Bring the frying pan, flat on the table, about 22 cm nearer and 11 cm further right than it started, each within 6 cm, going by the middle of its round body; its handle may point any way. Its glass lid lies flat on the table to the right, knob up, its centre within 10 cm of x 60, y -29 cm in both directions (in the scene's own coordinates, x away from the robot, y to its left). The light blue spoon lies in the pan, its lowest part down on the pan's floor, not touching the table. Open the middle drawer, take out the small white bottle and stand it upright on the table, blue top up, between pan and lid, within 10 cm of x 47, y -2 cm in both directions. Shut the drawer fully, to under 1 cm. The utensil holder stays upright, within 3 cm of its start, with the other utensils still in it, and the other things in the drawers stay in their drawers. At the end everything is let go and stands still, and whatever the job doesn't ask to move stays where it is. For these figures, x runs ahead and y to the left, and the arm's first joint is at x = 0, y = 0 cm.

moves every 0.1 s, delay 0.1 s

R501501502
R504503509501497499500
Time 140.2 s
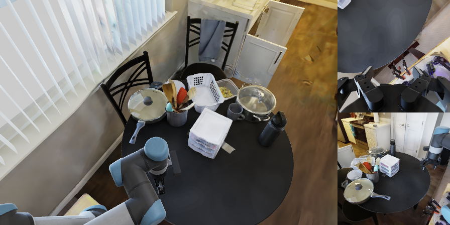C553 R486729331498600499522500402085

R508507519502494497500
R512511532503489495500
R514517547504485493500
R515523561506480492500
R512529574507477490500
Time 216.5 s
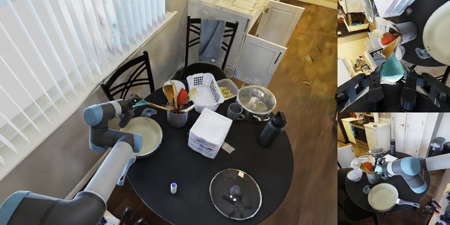C553 R457712424549556567443579476043

R467455481
R478468486
R487480491
R493487495
R496491497
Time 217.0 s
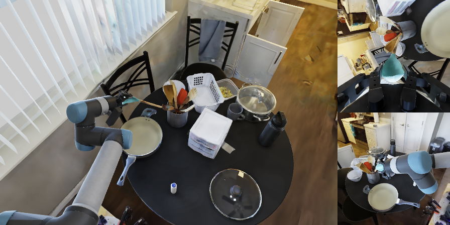C553 R449701419549556567443579476043

R498493498
R498494498
R499496498
R500498499
hold
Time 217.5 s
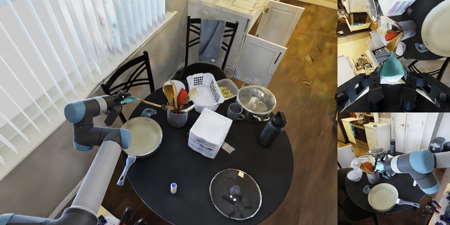C553 R448699419549555567443579477043

hold
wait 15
R499501500499500499490
R498505500498498498490
R496511499495496495490
R492519498492492491490
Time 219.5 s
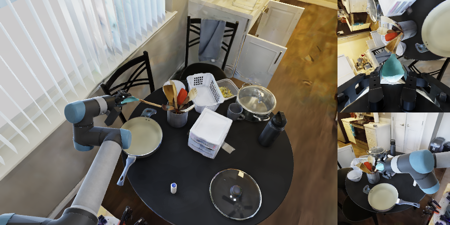C553 R448699419549555567444579476043

R489527497489489487490
R486535496486485484490
R484542494484482480490
R481548492481479478490
R479553490479477475490
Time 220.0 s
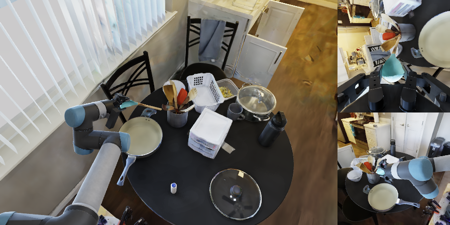C553 R445708418549556566459582461043

R477557487477475473490
R476560484476473471490
R476562480475471469490
R475563477474470468490
R475562474474469467490
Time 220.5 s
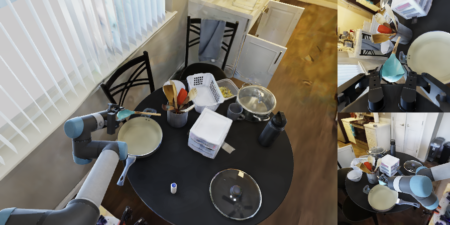C553 R439725414548558565496576435043

R476561472474469467490
R477559470474469468490
R478556468475470469490
R479552467476471470490
R481548467477472471490
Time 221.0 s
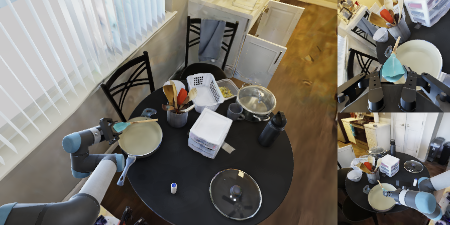C553 R432743405547560565541550424043

R483543468479474473490
R485538470481476476490
R487533473483479479490
R489528476485482482490
R491522481488486485490
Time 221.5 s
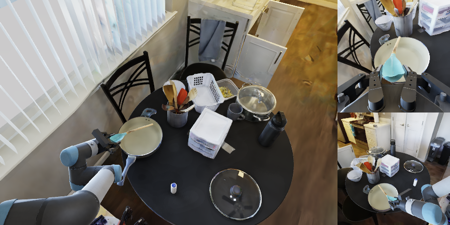C553 R427756396547561564570519431043

R493515486492489489490
R496509491495493493490
R497505495497496496490
R498502497499498498490
R499501498
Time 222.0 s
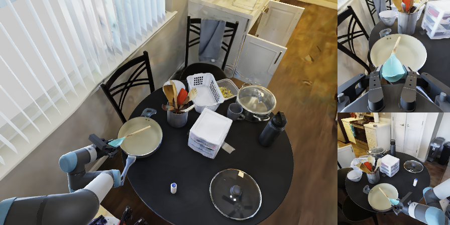C553 R426760392547562563578505438043

hold
hold
hold
hold
hold
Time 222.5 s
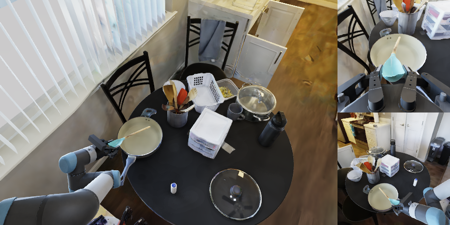C553 R425761392547561564578504438043

hold
R501505502
R502511504
R503516506
R504519507
R505521507500499501490
R506522507
R506523507
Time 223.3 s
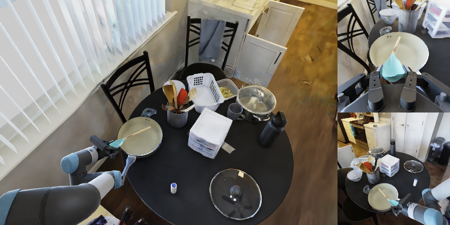C553 R426765393546562564579505438043

R506523507
R505519506
R505520505
R504521504
R504522504
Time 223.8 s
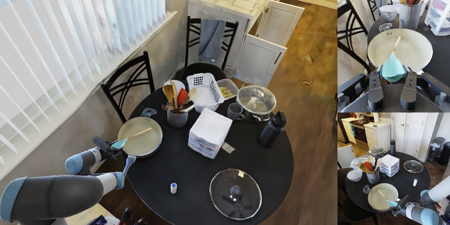C553 R427772395545562564579505439043

R503519503
R503519502
R503520502
R502518501
R502513501
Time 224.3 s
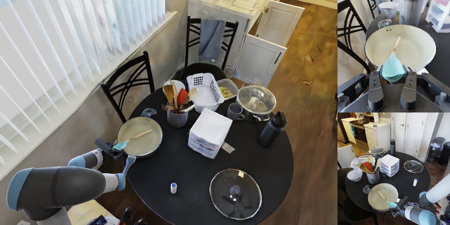C553 R428777396545562564579505439043

R502509500
R501505500500500500533
R501503500500500500533
R501501500500500500533
R501500500500500500533
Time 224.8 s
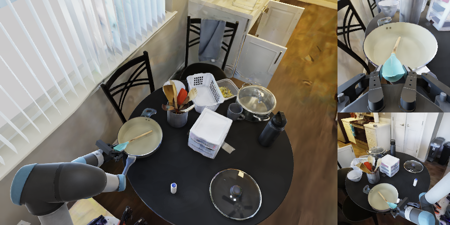C553 R428780396545562564579505439045

R495490491500500500529
R488479481499500500514
R485460473
R484445468
R489430468
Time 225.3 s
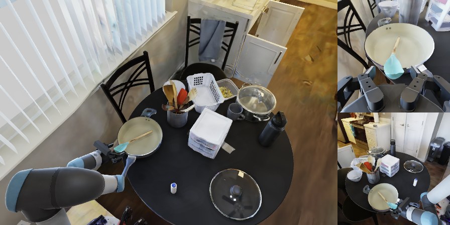C553 R426776392546562564579505439076

R494421470
R498419473
R500421476
R500440482
R500459488
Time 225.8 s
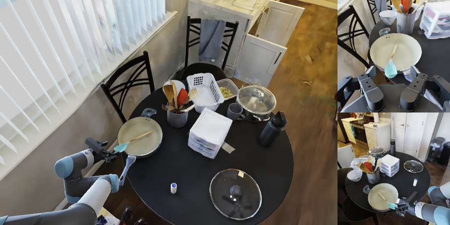C553 R424755384546563563579504439076

R500475493
R499486496
R499491498
R499494499
R499496500
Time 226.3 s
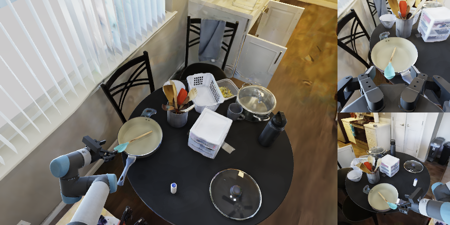C553 R424747382546563563579504439076

R499497500
hold
hold
hold
hold
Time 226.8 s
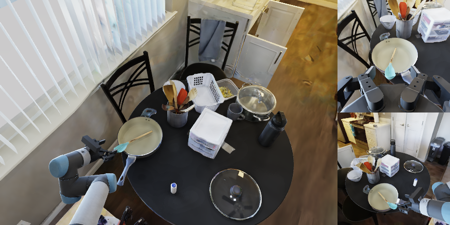C553 R424746382545562564579505439076

hold
hold
hold
hold
hold
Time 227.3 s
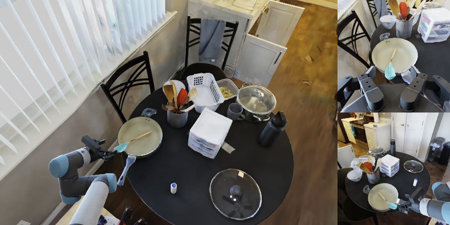C553 R424746382545562564579505439076

hold
hold
hold
hold
hold
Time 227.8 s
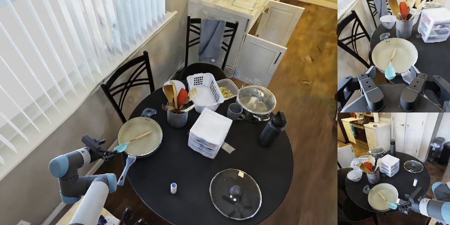C553 R424746382545562564579505439076

done
